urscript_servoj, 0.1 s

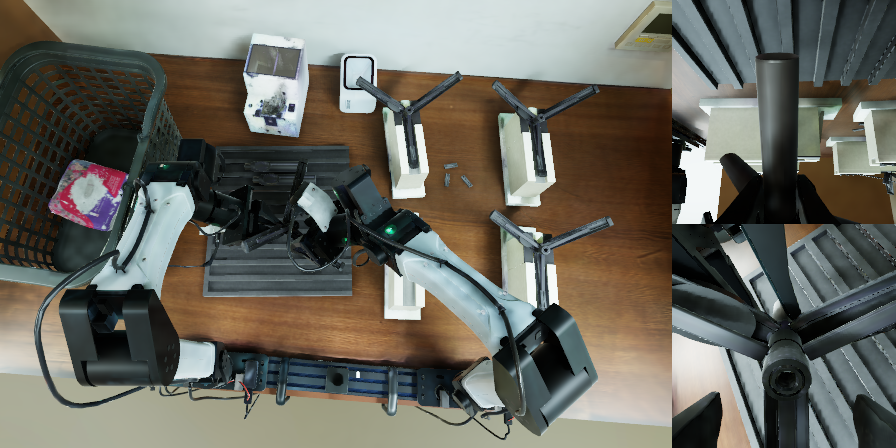R joints 40 94 64 -22 -32 -7, 256 95 159, 4 74 -67, 87 -35 -34, 63. L joints 3 91 65 -66 44 -87, 268 148 153, 0 -70 -71, 100 2 -1, 15. Camera 51 20 897, 30 2 -95, 7 -100 1
servoj([0.7048, 1.6467, 1.1180, -0.3814, -0.5537, -0.1220]) # right
rq_move(94) # right
servoj([0.0605, 1.5936, 1.1258, -1.1563, 0.7762, -1.5120]) # left
rq_move(216) # left

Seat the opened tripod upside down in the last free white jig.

servoj([0.7102, 1.6569, 1.1133, -0.3724, -0.5473, -0.1234]) # right
rq_move(96) # right
rq_move(255) # left
